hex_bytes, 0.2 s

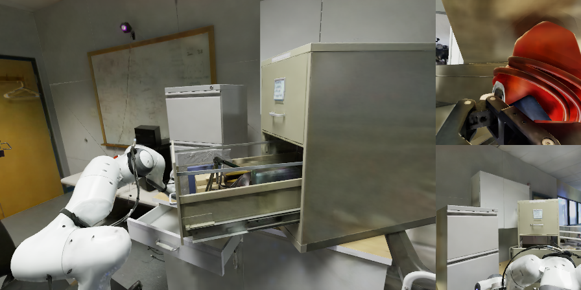R 37 587 1085, 89 38 -23, 25 1 97, 79. Camera 633, -1 24 97, 100 5 0

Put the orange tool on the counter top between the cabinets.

7FF803803802805808000
